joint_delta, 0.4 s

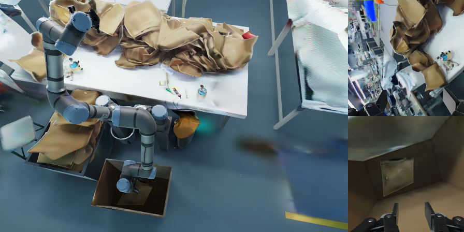R joints -266 -121 -113 -37 90 -162, -552 -132 659, 2 0 -100, -26 -97 -1, 45. L joints -115 -60 -60 -125 145 41, 162 248 1495, 57 64 -52, -49 -24 -84, 88. Camera -621 -458 2162, 44 8 -89, 20 -98 1

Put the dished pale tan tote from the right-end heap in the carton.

R495604481425500495501
